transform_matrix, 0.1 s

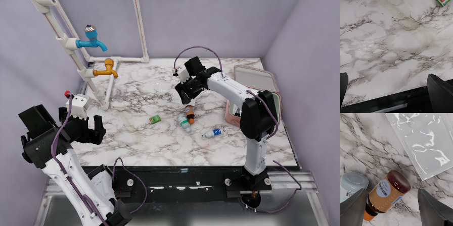R 396 -49 102, 29 39 -88, 73 -68 -6, 59. L 161 326 263, 74 -20 -64, -26 -97 1, 89. Camera -110 44 852, 49 -1 -87, -1 -100 0
right matrix: 0.622 0.728 0.286 0.396 0.619 -0.682 0.389 -0.049 0.479 -0.065 -0.876 0.102; gripper: 0.059
left matrix: 0.623 -0.257 0.738 0.161 -0.162 -0.966 -0.200 0.326 0.765 0.005 -0.644 0.263; gripper: 0.089

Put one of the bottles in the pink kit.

right matrix: 0.842 0.364 0.398 0.383 0.311 -0.931 0.193 -0.062 0.441 -0.039 -0.897 0.099; gripper: 0.058
left matrix: 0.622 -0.259 0.739 0.161 -0.162 -0.966 -0.202 0.326 0.766 0.006 -0.643 0.264
